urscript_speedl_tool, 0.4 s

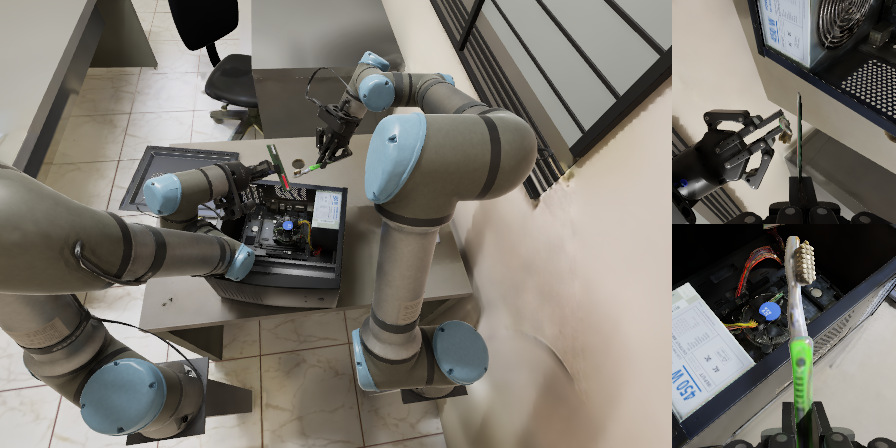R 6 754 642, -43 82 -38, -71 -5 70, 14. L -119 681 553, 62 48 62, -68 72 13, 2. Camera 980, 6 87 50, 100 -6 0

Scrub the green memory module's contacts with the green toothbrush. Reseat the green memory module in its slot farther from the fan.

speedl(in_tool([0.006, -0.071, -0.044, 0.00, 0.00, 0.00]), a=5) # right
rq_move(255) # right
speedl(in_tool([-0.001, 0.000, 0.000, 0.00, 0.00, -1.85]), a=5) # left
rq_move(254) # left
